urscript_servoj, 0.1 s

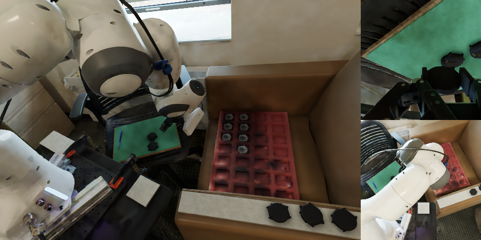R joints -49 73 31 -108 1 153 -127, 492 -6 -175, -4 61 -79, -100 -4 2, 46. Camera 21 -546 545, 52 48 -71, 52 -83 -19
servoj([-0.8552, 1.2792, 0.5336, -1.8863, 0.0148, 2.6761, -2.2101])
rq_move(122)

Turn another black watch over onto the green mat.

servoj([-0.8640, 1.4198, 0.5532, -1.7905, 0.0119, 2.6655, -2.2701])
rq_move(237)
